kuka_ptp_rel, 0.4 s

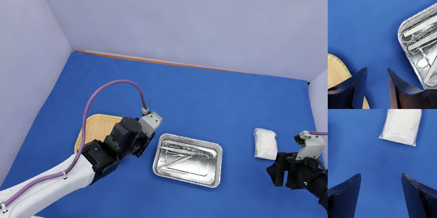R joints -15 74 53 -33 -20 -21, 312 -340 134, 61 18 -77, 23 -97 -4, 61. L joints -32 91 52 -6 -5 3, 347 107 87, 64 -30 -71, -51 -86 -9, 31. Camera 143 -1 749, 45 7 -89, 17 -99 0

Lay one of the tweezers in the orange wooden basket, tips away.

R: PTP_REL {A1 -9.21, A2 -16.63, A3 -12.52, A4 -2.35, A5 -15.33, A6 -10.94}
R: GRIP(42.8)
L: PTP_REL {A1 -1.44, A2 7.80, A3 12.25, A4 -10.71, A5 7.68, A6 11.76}
L: GRIP(25.6)
